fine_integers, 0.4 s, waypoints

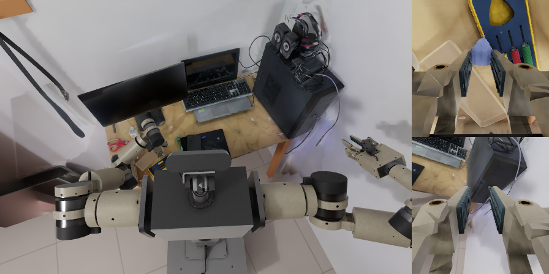R 174 -517 509, 79 4 -62, 31 -88 35, 21. L 379 224 44, 0 0 -100, -97 -23 0, 21. Camera -188 -18 1236, 49 -1 -87, -5 -100 -2
17390,-51664,50881,25915,6648,12725,2113,37940,22385,4433,24592,-19527,7,2091

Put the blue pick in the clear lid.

17390,-51664,50881,25915,6648,12725,1983,38809,26040,4185,22002,-22396,9,0
